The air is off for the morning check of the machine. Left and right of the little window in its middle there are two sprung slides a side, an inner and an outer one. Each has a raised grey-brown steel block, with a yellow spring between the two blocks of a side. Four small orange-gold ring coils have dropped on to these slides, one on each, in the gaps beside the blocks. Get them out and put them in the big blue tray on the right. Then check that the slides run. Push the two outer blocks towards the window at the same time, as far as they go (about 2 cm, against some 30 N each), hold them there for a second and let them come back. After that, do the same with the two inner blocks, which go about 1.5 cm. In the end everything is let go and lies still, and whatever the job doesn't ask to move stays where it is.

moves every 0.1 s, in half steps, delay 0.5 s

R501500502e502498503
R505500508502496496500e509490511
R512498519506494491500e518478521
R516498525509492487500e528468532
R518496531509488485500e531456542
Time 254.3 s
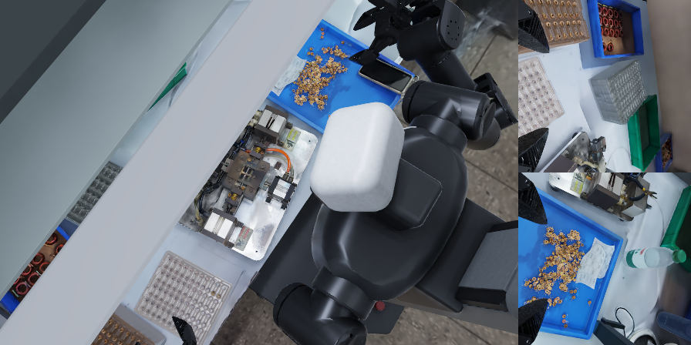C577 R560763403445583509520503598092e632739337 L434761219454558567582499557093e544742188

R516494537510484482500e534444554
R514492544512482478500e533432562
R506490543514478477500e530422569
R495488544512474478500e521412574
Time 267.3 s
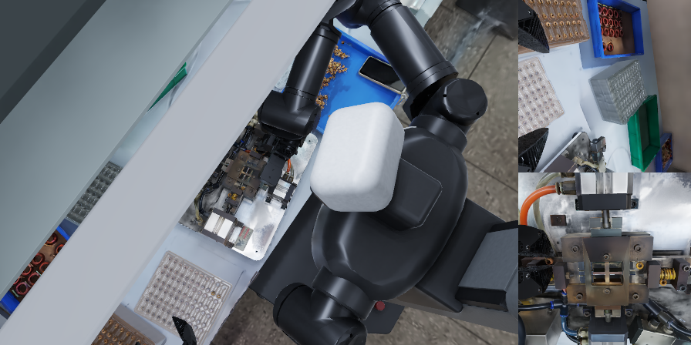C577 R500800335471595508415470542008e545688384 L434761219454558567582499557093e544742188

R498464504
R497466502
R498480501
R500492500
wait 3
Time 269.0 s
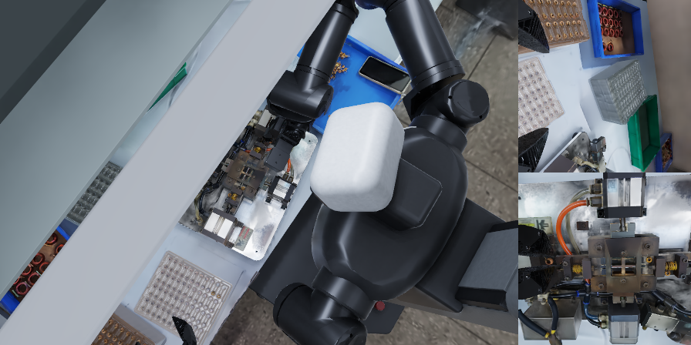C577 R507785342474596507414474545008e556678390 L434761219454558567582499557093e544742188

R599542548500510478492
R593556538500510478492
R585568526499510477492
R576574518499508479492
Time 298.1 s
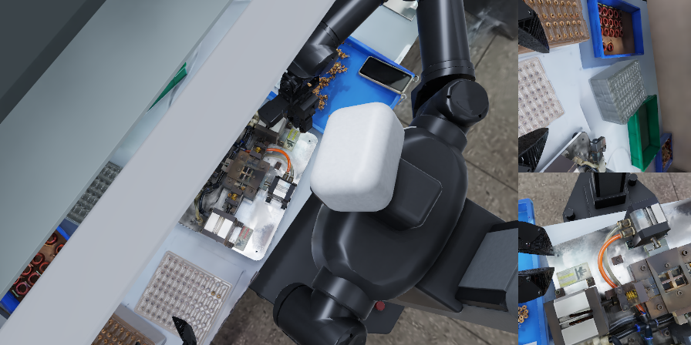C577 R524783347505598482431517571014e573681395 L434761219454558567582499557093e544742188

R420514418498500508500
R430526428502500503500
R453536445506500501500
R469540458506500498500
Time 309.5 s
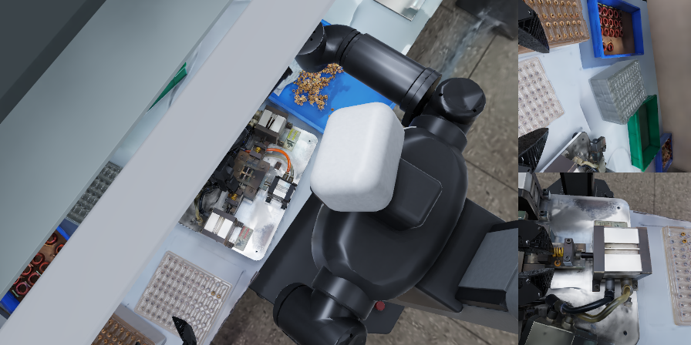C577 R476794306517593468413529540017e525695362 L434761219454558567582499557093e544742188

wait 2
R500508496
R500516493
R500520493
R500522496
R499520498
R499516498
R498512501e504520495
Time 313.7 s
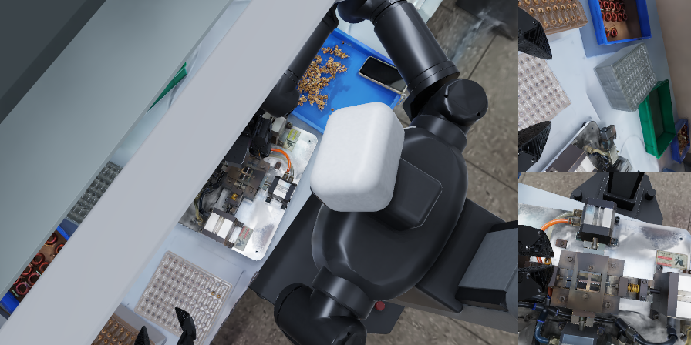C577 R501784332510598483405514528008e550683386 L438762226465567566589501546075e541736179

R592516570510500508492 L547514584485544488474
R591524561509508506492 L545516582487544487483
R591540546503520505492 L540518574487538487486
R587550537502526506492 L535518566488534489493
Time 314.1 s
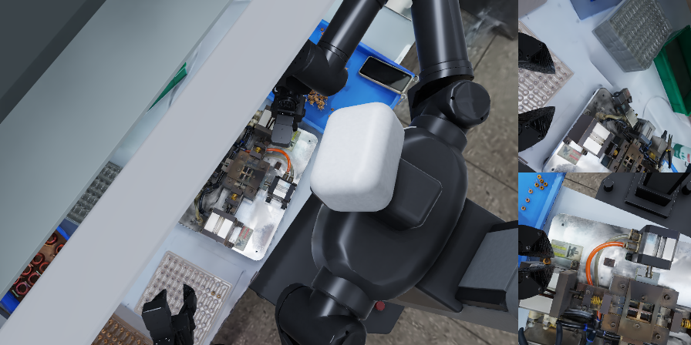C577 R519783351500600494402501520008e574677395 L446765242489579560598499520039e525728168

R581558527502530506492 L531516556489530490491
R576560515498534504492 L526514548488524493495
R567560516498532504492 L522514543490520495500
R564564519498532504492 L523514540491520494500
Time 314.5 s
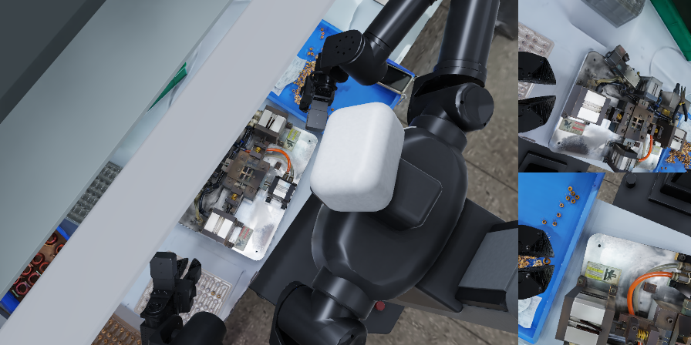C577 R536787365493600502403493521008e601677395 L455768258513585552599490491011e501722167

R553564516498524504492e553534457 L524516537490518492500
R542562514499518503492e527524476 L521516536488516493500
R525548513501510502492 L524518542488518493500
R513536509500506500492 L525522543488518493500
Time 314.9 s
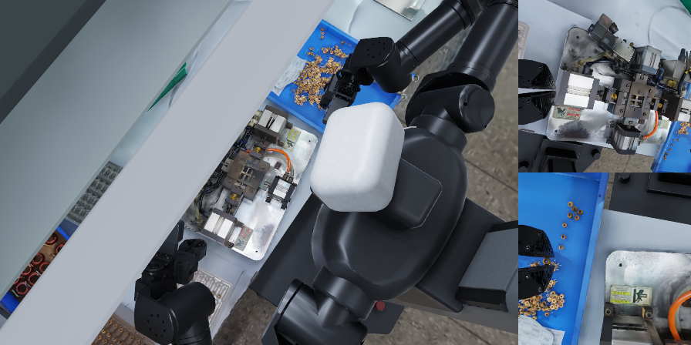C577 R551798370490599504410489541008e623687387 L461770269527587541595483473000e482717175

R505526508 L526528545487518494500
R503522508 L527530547485518495500
R501520509 L528532544482518495500
R500520507 L526534540482516495500
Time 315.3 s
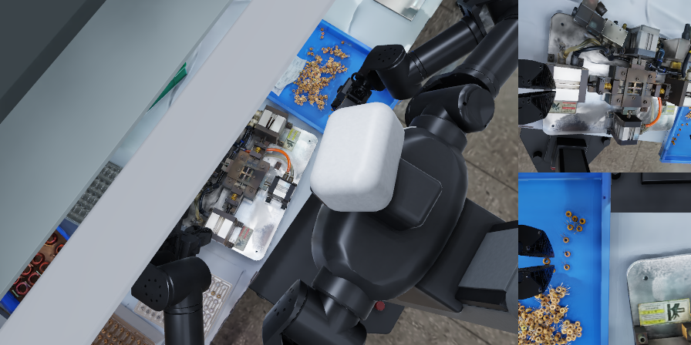C577 R561811372488599504418488555008e633694380 L465773277536588531590477463000e471717185

R500516507 L519532533485512498500
R500512504 L516528525487510499500e477486560
R499506506503500501514 L512520516490508499500e481482541
R499502503502500499508 L505514511493504500500
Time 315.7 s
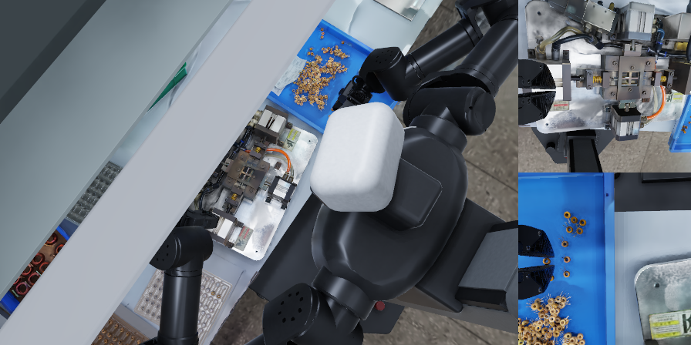C577 R563816373488599503419488557008e632696380 L470778285542589517583469454000e463719200

R501500502500500500506 L503508505
L503504501
R499500506
R499500506 L502504499
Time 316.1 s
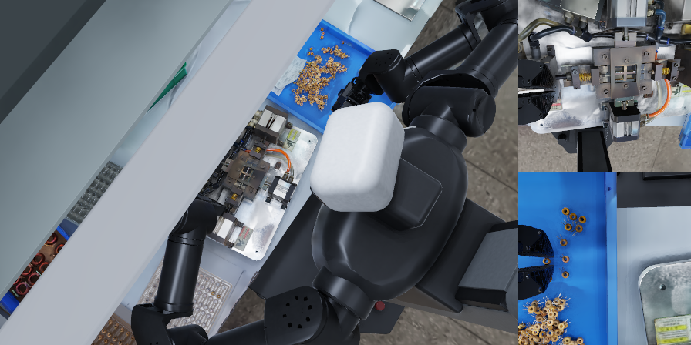C577 R562819374487599504419487557009e633699379 L473783292545589505579463451000e459718213

L503504498
L503502498
hold
hold
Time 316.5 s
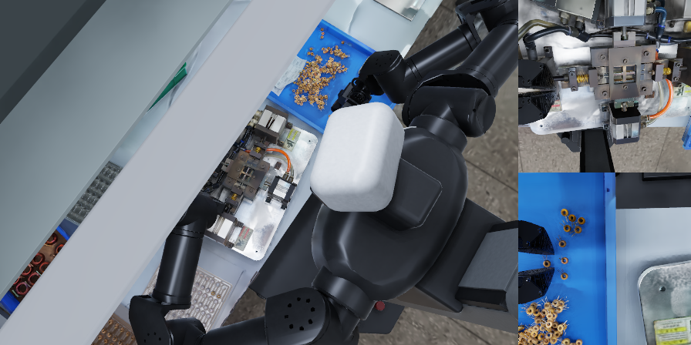C577 R563819374488599504419488557016e633699378 L474784293545589502578462450000e458717217

hold
hold
R498488501503500498500 L500502500
R497478499505498497500
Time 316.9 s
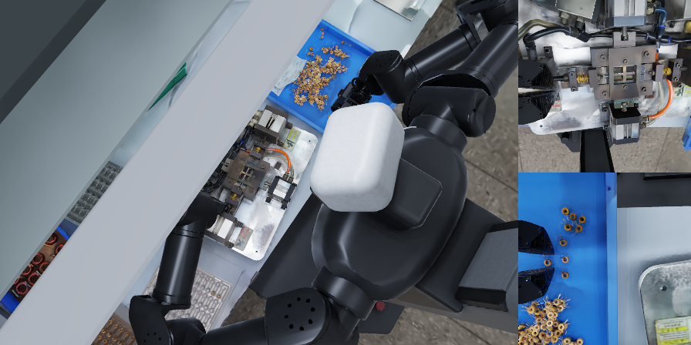C577 R563819374487599504419487557016e633699378 L474784293545589502578462451000e458717217

R484446486506496494500 L500504500497500502500
R478420483509496492500 L501504502
R440404472504494502500 L500502504497502502500e489482516
R418404464498494508500 L498502504497502502500e487480517
R406410468499496513500 L493502504496502505500
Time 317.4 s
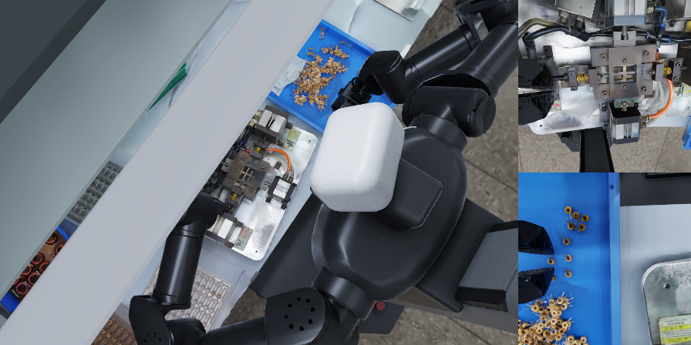C577 R563818375488599506419487557016e632699379 L474784293545589502578462451000e457717217

R402420465495498515500 L498502504
R401436461495498515484 L500504504497502502500
R401446464498496515484 L498504504
R399466453499494513490 L499506506
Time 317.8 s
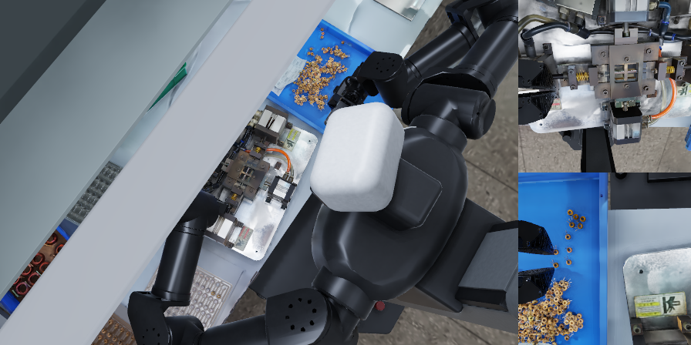C577 R556803371491599510417488554016e629700381 L475786293544590500578461451000e457716218

R397478454501496513500 L498506504498500501500
R390492442501494513500 L498508504e495494508
R385500438503494512500 L499506503
R390510439508494512500 L498504504
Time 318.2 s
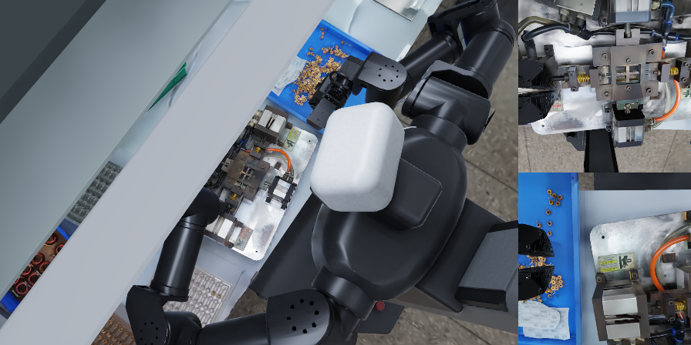C577 R538788365483598508418481553005e622712380 L475787293543590497578461452000e456715221

R398514444511492510500 L498506504
R436520460514492503500 L499506503
R464524478519494500500 L501508502
R488522489515496498500 L501506502
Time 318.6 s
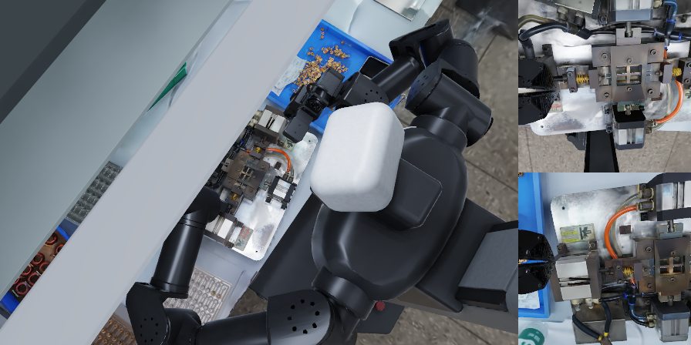C577 R516784356473596509418472550000e605729376 L475788293543590496578460452000e456715222

R498516489508496497500 L499504503
R501506497 L499502503
R501504497
hold
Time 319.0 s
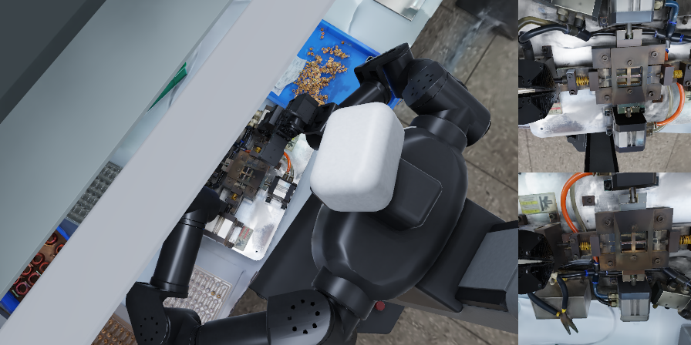C577 R499786347467593517418463544000e588740368 L474789293543590496579461452000e456715222

hold
R499504498 L501506502
R499508498499500498500 L501512502
R500520500497500495500 L506522501
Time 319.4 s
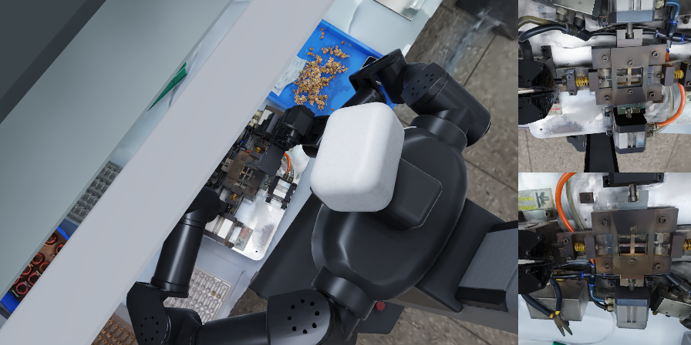C577 R498789346468592521417462541000e586742365 L475790293543590496579461452000e456715222

R498528501495498496500 L507528500
R498528504 L507528500
R500526504 L506524501
R501520502 L503516501
R501514502 L503510501
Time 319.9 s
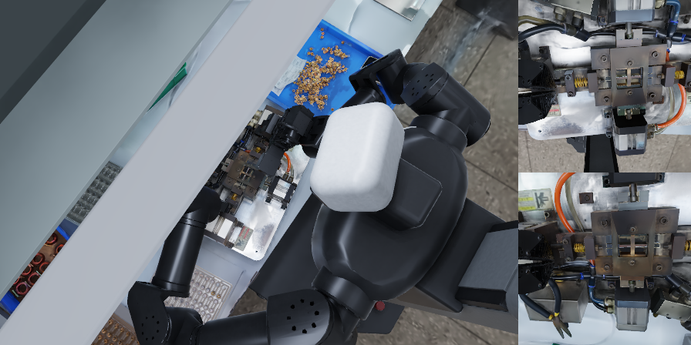C577 R498790346469593521417463541000e586742365 L475792293542590496579461452000e456716222

R498506497 L502504506
R496500490 L504500510
R496498486 L506498510
R498500485e486500500 L506496510
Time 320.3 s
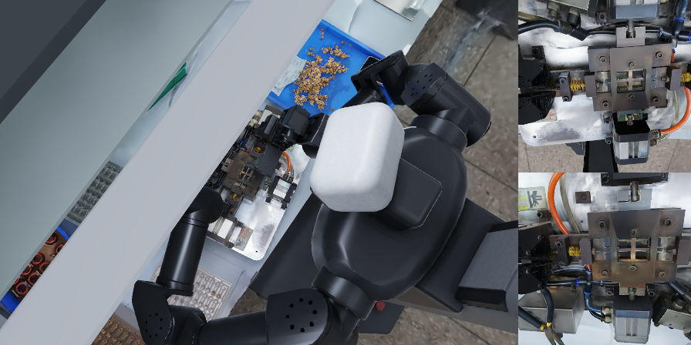C577 R498796347470593519416464541000e587742365 L476797294543590496578461452000e458718223

R498500482e484500501 L509494513
R498498478 L512494519
R496498474 L514494522
R492500469 L516492525
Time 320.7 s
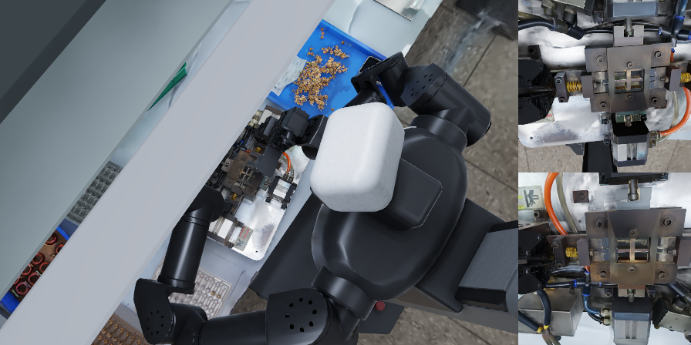C577 R498797346469593519416464541000e587743364 L477798294543590496579461452000e458719224

R492500465 L518492529504504500500
R493500459494496499500 L519492530506504498500
R493500455494496499500 L520492532506506498500
R493500455493494500500 L519490533506506498500
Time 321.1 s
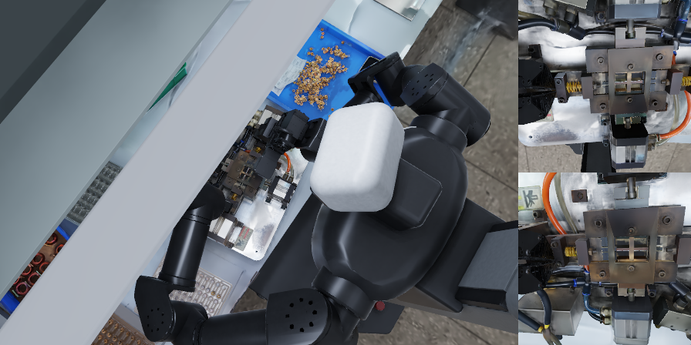C577 R497796346470593521417464542000e585743364 L477798294542591495580460455000e458719225

R492500453493494500500 L520490532506506498500
R492500453494494499500e493514474 L520490532506506498500
R490500452494494499500e493516471 L521490534506506498500
R493500452493496500500 L521488534506506498500
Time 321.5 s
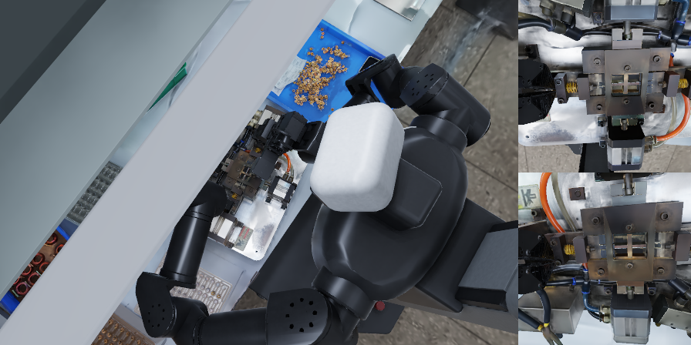C577 R496796346470593522417464542000e583743363 L477798296542591495580460456000e458720227

R495500456493494500500 L522488531506506498500
R498500459493494500500 L521488529506506498500
R499500461493494500500 L520488528506506498500
R499500461493494500500 L520488528506508498500
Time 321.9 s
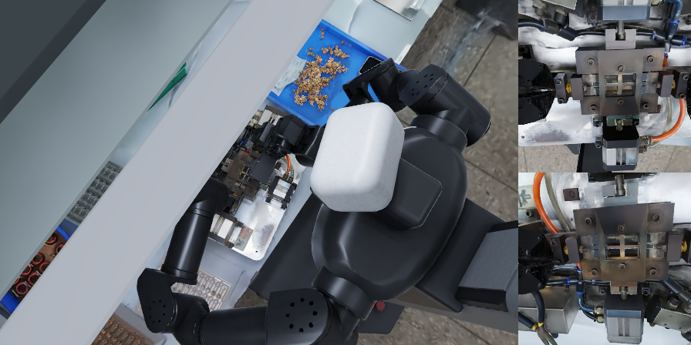C577 R495796343471593522417464542000e582745361 L478798298542591495580460456000e459720229

R499500461493494500500 L520488528508508497500
R499500461493494500500 L520488528508508497500
R499500461493494500500 L520488528508508497500
R500500462493494500500 L520488528508508497500
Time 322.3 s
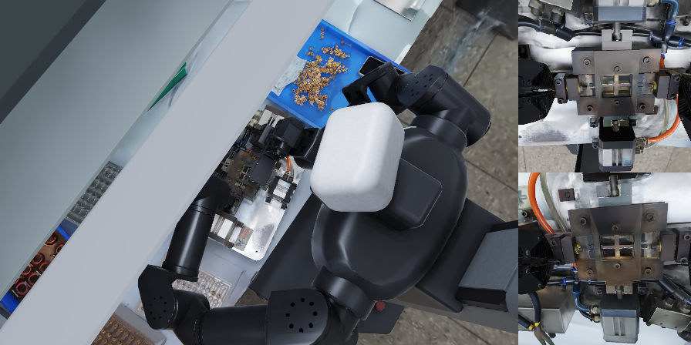C577 R495796342471593522417464542000e582746359 L479798299542591495581460457000e459721230

R500500462493494500500 L520488528508508497500
R499500461493494500500 L520488528508508497500
R499500461494494499500 L520488528508508497500
R499500461494494499500 L520488528508508497500
R500500462493494500500 L520488528508508497500
R500500462493494500500 L520488528508508497500
R500500462493494500500 L520488528508508497500
R501500468493494500500 L516488521508508497500
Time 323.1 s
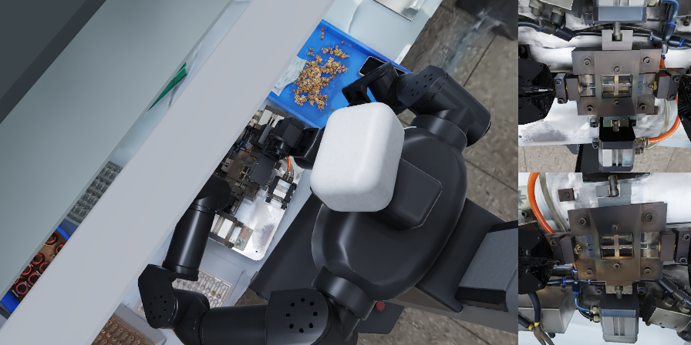C577 R495796342470593522417463542000e582746359 L479798299541591494581460457000e459720230

R503502475493494500500 L512490516508508497500
R506502484493494500500 L507490507508506497500
R510502494494494499500 L503490501506506498500
R512502497494496499500 L502492496506504498500
R511502495494496499500 L502492496506504498500
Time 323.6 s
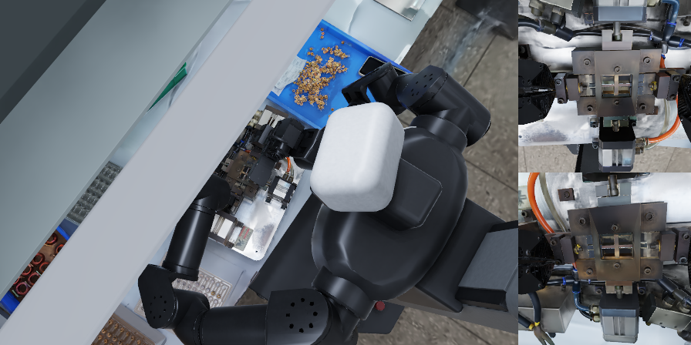C577 R495796342470593523417463542000e582746359 L479798299541591494581460456000e459720230

R508502495494496499500 L500494496505506497500
R507504496496496498500 L499496498503506498500
R507504500 L499496498
R509502506 L496498493
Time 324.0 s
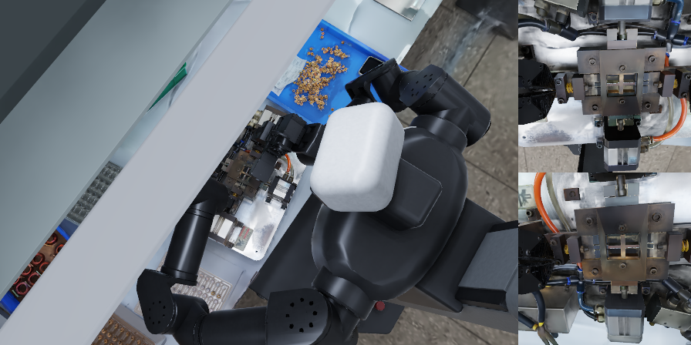C577 R496796344470593521417464542000e584744361 L478798297541591495580461455000e458720227

R503492505 L497492495502500499516
R499484503 L496486498502498499516
R499472498 L498472501500500500514
R496462498 L498462501500500500506
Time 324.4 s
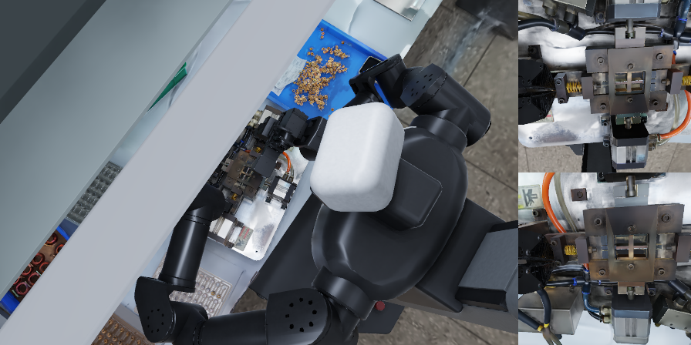C577 R497797346470593520416465542000e586743363 L477798294542591495579461453000e458719224

R488470484 L504468517
R481480470 L510478527
R481498460 L515492535
R481508462 L514504534
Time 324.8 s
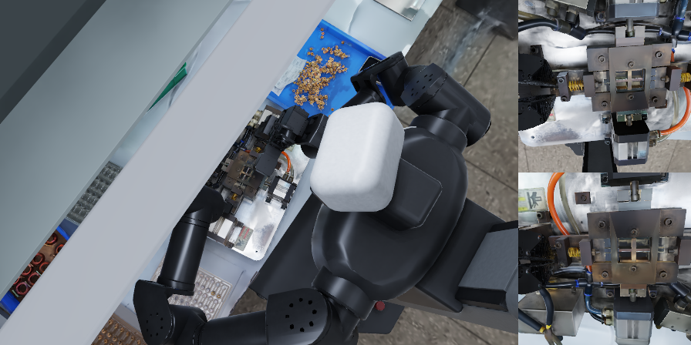C577 R498795347471594519416466541000e586743364 L476796294542590496579461452012e458719223

R489520476 L510516522
R498528489 L506524513
R499526498 L505526504
R501522497 L506522501
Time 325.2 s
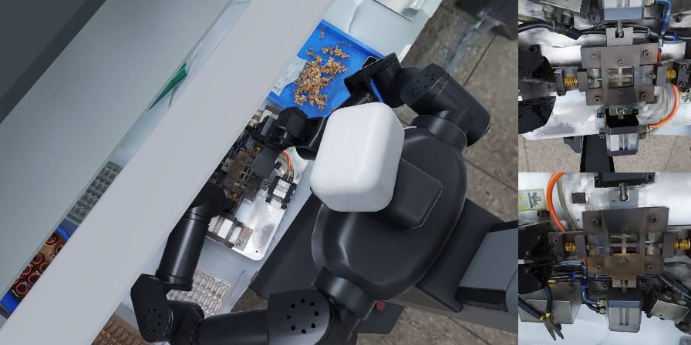C577 R496790343470594519416465541000e582743363 L478791297542591496579461452015e457717226

R501516497 L503514501
R501510497 L503508501
R500506496 L502504503
R497502492 L503500508
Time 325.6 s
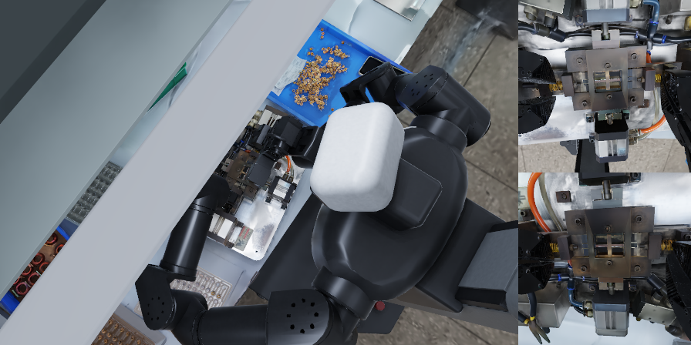C577 R493794340470594519416465541000e580746359 L479794301542591496579461452015e458719230

R497500488 L505498508
R498498485 L506496510
R499498479 L510494515
R498498475 L512492519
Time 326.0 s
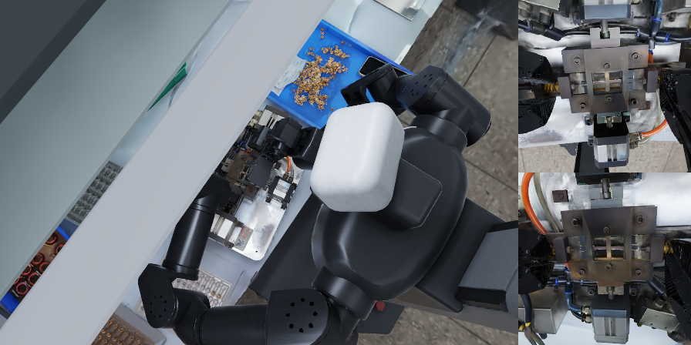C577 R493796340471594519416465541000e581746358 L480797302542590496579461452015e459721231

R496500472 L514492522
R494500468 L516492525
R494500464496494500500 L518490529504506500500
R493500459496494500500 L519490530506506498500
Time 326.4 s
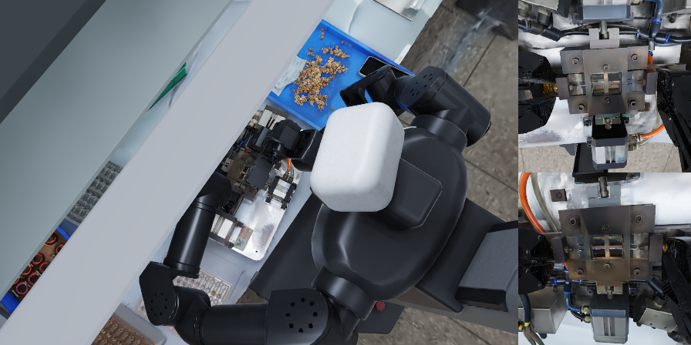C577 R493797339471593520416465542000e580746357 L480797302542591496580461454015e459721232

R493500455496494500500 L521490529506506498500
R493500455493494500500 L519488530506504498500
R493500455493496500500 L522488531506506498500
R494498454494496499500e498514468 L523486533506506498500
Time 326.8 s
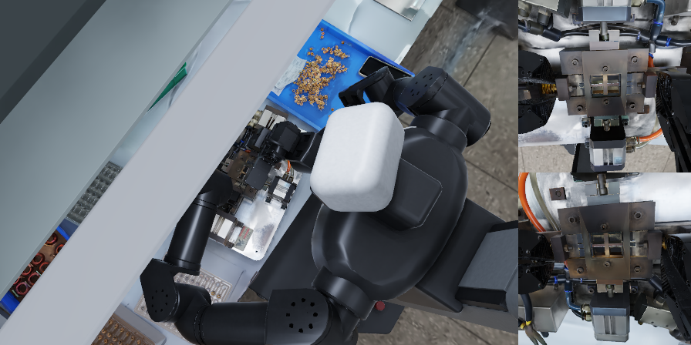C577 R493796339471593522417464542000e579747356 L480798303542591495580460455015e459721233

R495498456496494500500e503516467 L522486531506506498500
R499500458493496500500 L523486528505506497500
R499500461493494500500 L521486525505506497500
R500500462492494498500 L521486525508506497500
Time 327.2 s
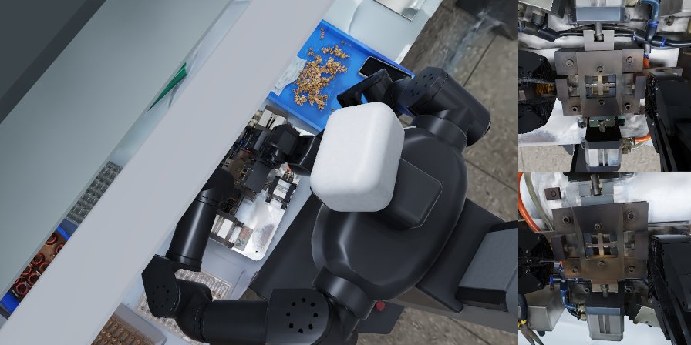C577 R492796337470593522417464542000e578748355 L481798304541591495581461456015e460721235

R500500462492494498500 L521486525508508497500
R500500462493494500500 L521486525508508497500
R500500462493494500500 L521486525508508497500
R500500462493494500500 L521486525508508497500
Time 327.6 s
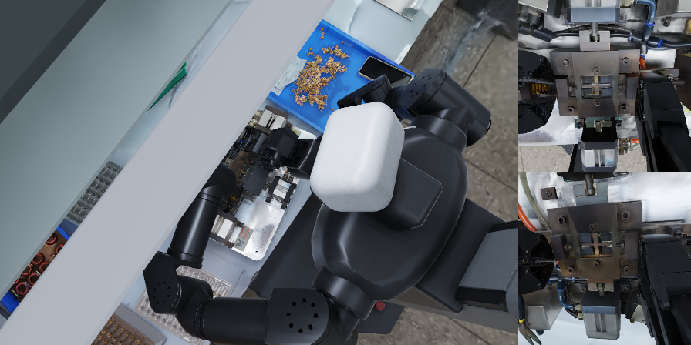C577 R491796336470593523417463542000e579749352 L482798305541591494581461457015e460721237

R500500462493494500500 L521486525508508497500
R500500462493494500500 L521486525508508497500
R500500462493494500500 L521486525508508497500
R500500462493494500500 L521486525508508497500
R500500462493494500500 L521486525508508497500
R500500462493494500500 L521486525508508497500
R500500462493494500500 L521486525508508497500
R501500468493494500500 L516488521508508497500
R503502475493494500500 L512488516508508497500
R507502481494494499500 L510488508508508497500
R509502487494494499500 L507490503505506497500
R510502489494496499500 L506490501505504497500
R509502492494496499500e518504495 L504490500506504498500
